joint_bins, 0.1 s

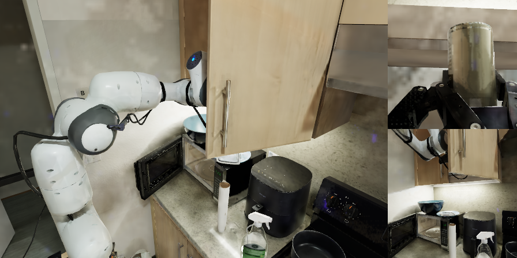R joints -5 -4 -1 -104 -11 163 11, 731 -87 705, 87 -16 -46, 16 99 -4, 54. Camera -134 -590 986, 65 64 -42, 70 -71 0

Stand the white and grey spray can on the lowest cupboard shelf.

128 129 128 129 128 129 128 38
